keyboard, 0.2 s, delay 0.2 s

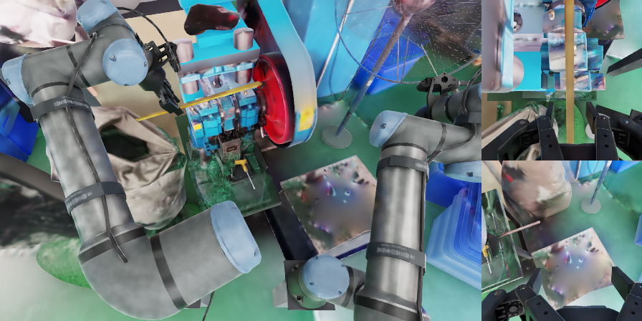R 483 575 483, 2 87 48, 100 -1 -2, 88. L -185 553 543, 32 94 12, 34 0 -94, 44. Camera 1055, 1 84 54, 100 -1 0

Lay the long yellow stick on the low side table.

L> d2 f6 x40
